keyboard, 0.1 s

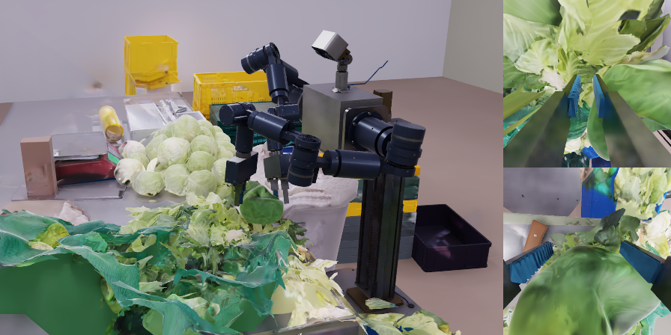R 105 761 1745, 11 92 -38, 32 -40 -86, 85. L -44 722 1645, -10 99 -5, 40 8 91, 16. Camera 880, 0 34 94, 100 0 0

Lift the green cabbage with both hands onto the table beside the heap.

R> a2 f1 s2 L> d3 f2 w2 x2
